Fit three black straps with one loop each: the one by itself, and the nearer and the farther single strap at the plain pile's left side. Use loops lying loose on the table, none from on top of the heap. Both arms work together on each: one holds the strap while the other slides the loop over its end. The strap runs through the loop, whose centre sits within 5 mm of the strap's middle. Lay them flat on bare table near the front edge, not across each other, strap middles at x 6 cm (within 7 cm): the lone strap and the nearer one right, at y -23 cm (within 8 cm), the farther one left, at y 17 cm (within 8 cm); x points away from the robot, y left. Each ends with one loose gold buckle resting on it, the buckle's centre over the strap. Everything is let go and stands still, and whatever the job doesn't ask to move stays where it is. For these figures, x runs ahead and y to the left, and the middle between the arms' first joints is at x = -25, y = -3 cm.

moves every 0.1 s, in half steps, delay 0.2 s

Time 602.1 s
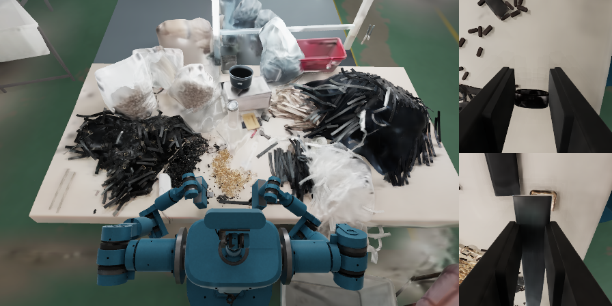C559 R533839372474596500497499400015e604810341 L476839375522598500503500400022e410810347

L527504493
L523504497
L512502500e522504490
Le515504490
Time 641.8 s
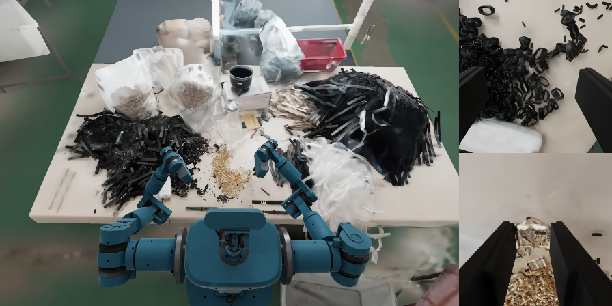C559 R538838417482598499504500400022e595789363 L451819406521597510548499412060e407800359

R403502421
R404500419500502500500e455506481
R404500419e456500484
R407502421
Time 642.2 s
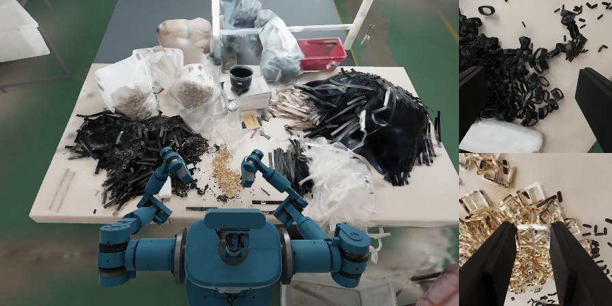C559 R518837401482598499501499400022e583793358 L451819406521597510548499412060e407800359

R404502419500500500500
R402500418
R402502418498502499500e456474500
R404502419e478444538
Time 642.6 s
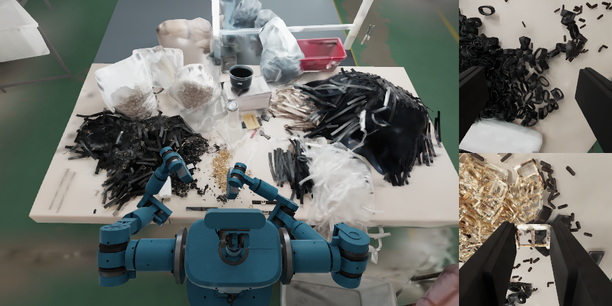C559 R498837384482598500501500400022e573791354 L451819406521597510548499412060e407800359

R428508440
R446518453
R474526473
R499532495
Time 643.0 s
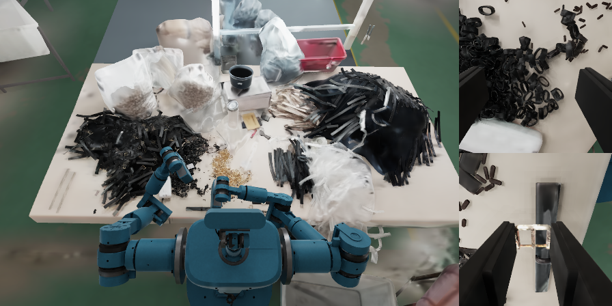C559 R480839369481598498499498400022e566784357 L451819406521597510548499412060e407800359

R502522497
R504510498
R504504498
R504504498
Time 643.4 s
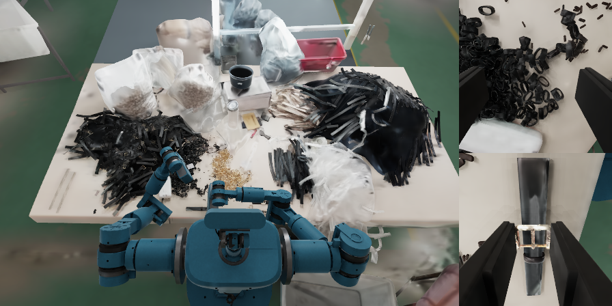C559 R478841369482598499500499400022e565781359 L451819406521597510548499412060e407800359

R504506498
R503504499
hold
hold
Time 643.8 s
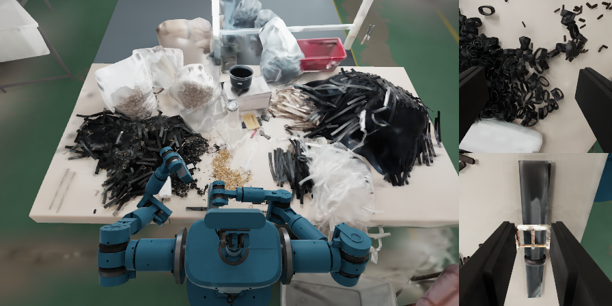C559 R479842369482598500500499400022e565781359 L451819406521597510548499412060e407800359

hold
R499510497
R500522496
R502522497
R501518498
R500512500500502500514
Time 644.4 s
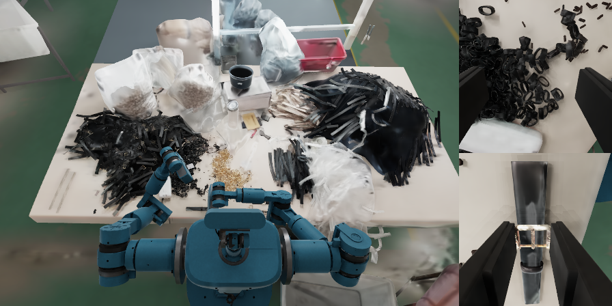C559 R479845368482598499500499400022e566782359 L451819406521597510548499412060e407800359

R500506500500502500507
Re506492510
Re506492510
hold
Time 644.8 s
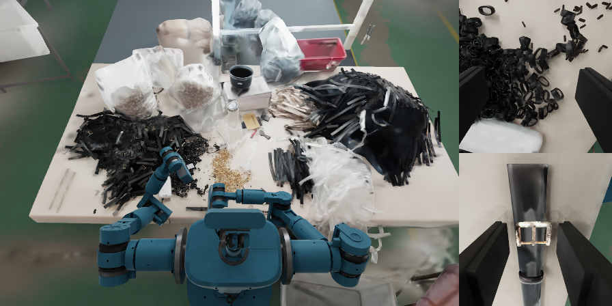C559 R479848367482598498499498400030e566783358 L451819406521597510548499412060e407800359

hold
hold
hold
R500486500
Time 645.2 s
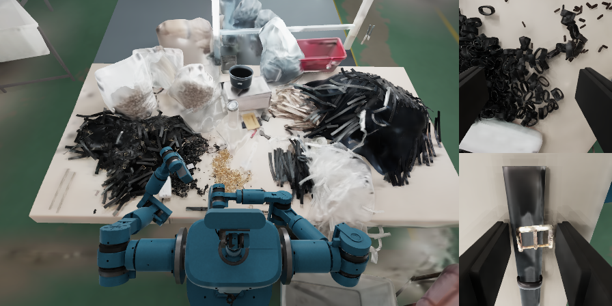C559 R479848368482598499499499400030e566782359 L451819406521597510548499412060e407800359

R500472500
R523450504500500496500
R545434505500500493500
R580438509501500487530
R610450513502500480530
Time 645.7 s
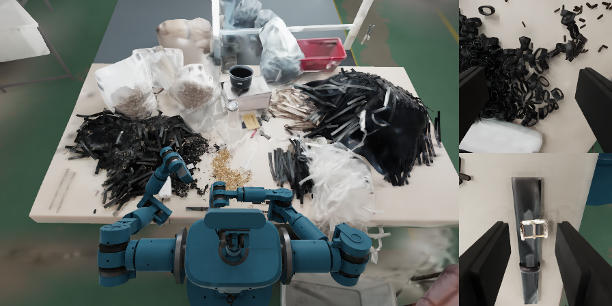C559 R484838368486599499499499400030e569779362 L451819406521597510548499412060e407800359

R620454516500500479519e546502520
R620452516500500479500e541506512
R616454511500500479500
R618454512499500478500
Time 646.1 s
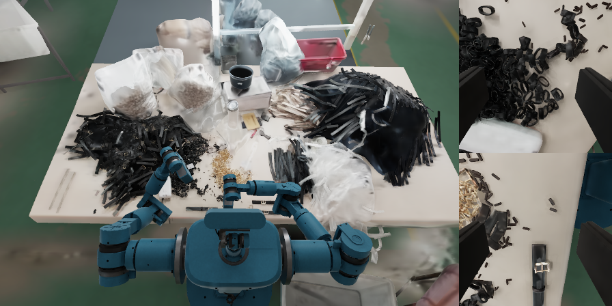C559 R509827371501600500499500400060e578777368 L451819406521597510548499412060e407800359

R608458514500500479500
R597462512501500482500e530510501
R568474507500500488500e516520493
R537486500499502495500
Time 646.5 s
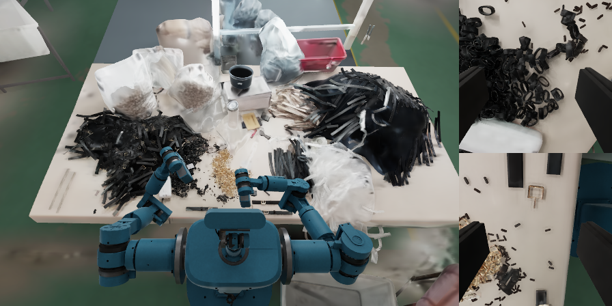C559 R533818374517598500499500400060e586776371 L451819406521597510548499412060e407800359

R515494502
hold
hold
hold
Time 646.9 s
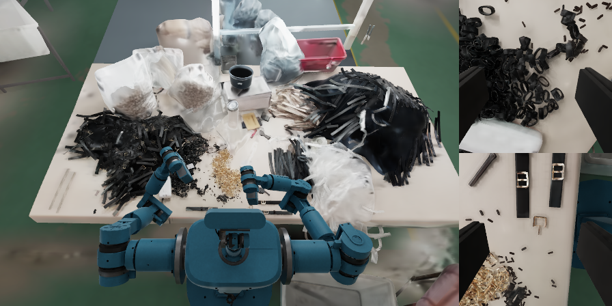C559 R538816374520598499499499400060e587777370 L451819406521597510548499412060e407800359

hold
hold
hold
hold
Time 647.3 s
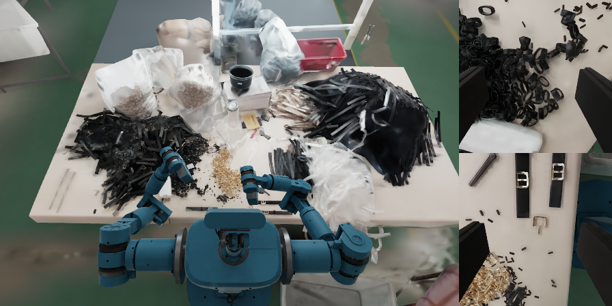C559 R538816374520598499499499400060e587777370 L451819406521597510548499412060e407800359

hold
hold
hold
hold
